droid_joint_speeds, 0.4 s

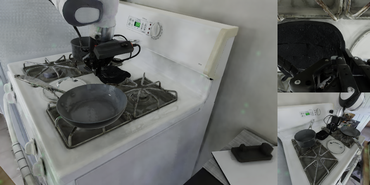R joints -15 7 20 -135 25 146 -92, 521 86 68, 6 28 -96, -97 25 1, 9. Camera 68 -462 412, 68 50 -53, 62 -79 5

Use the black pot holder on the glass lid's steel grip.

[-0.01, 0.00, 0.00, 0.00, 0.00, 0.00, 0.00, 1.00]
